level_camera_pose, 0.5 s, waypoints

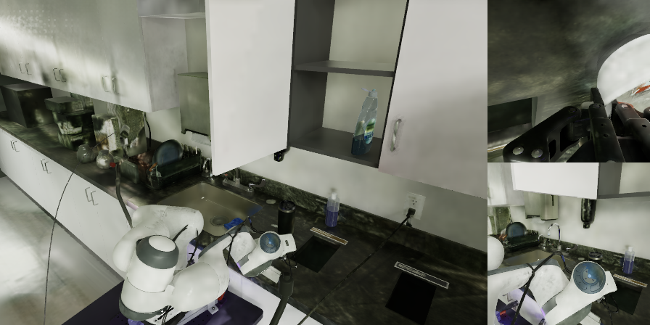R 129 864 1069, 13 69 71, -84 -31 45, 8. Camera 1048, 0 38 92, 100 0 0
R532716517513569571416469545008

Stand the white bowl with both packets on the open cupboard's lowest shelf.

R543673520519569570421469552000
